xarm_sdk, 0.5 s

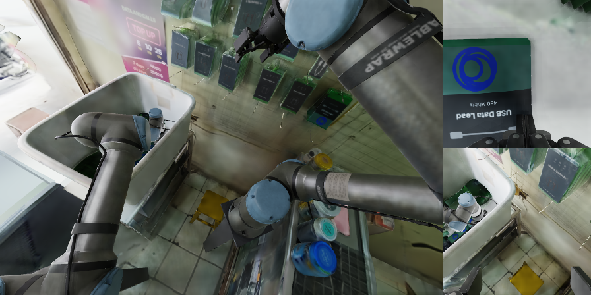R 370 -353 435, 48 3 -88, 2 -100 -2, 88. L 697 -74 -354, -1 0 -100, 74 -68 0, 4. Camera -59 -40 663, 49 -36 -80, -37 -91 19
right.set_servo_cartesian([369.5, -352.8, 435.3, -179.0, -28.6, 0.9])
right.set_gripper_position(850)
left.set_servo_cartesian([697.3, -74.3, -354.2, -179.8, 0.4, 47.4])
left.set_gripper_position(34)

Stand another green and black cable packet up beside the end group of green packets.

left.set_servo_cartesian([705.2, -83.8, -356.6, -179.7, 0.4, 47.2])
left.set_gripper_position(36)
